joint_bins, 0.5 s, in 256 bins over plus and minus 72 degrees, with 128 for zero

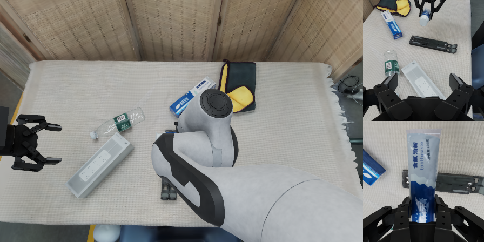R joints -2 4 27 -140 19 153 52, 471 -11 160, 10 24 -97, -99 -1 -10, 32. L joints -5 -17 33 -140 -34 110 76, 413 321 288, 13 -66 -74, -98 -20 0, 85. Camera 235 -25 864, 39 1 -92, 0 -100 -1

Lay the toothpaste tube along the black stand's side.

134 122 130 129 149 127 118 0 128 128 128 128 128 128 128 255
